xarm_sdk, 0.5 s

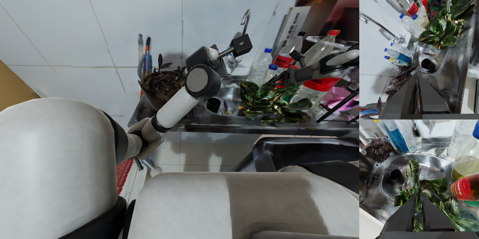R 579 -419 165, 64 36 -68, 29 -93 -22, 11. L 483 -93 256, 64 -59 -49, -74 -30 -61, 3. Base. Camera 63 59 421, 70 0 -71, 0 -100 1
right.set_servo_cartesian([579.0, -419.3, 164.8, -162.1, -44.8, 4.4])
right.set_gripper_position(103)
left.set_servo_cartesian([483.2, -93.4, 256.0, -128.8, -38.6, -105.9])
left.set_gripper_position(31)
base.move(0.0, 0.0, 0.0)

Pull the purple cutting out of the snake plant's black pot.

right.set_servo_cartesian([578.9, -417.4, 164.1, -162.1, -44.8, 4.7])
right.set_gripper_position(340)
left.set_servo_cartesian([483.3, -93.4, 256.1, -128.7, -38.5, -106.0])
left.set_gripper_position(19)
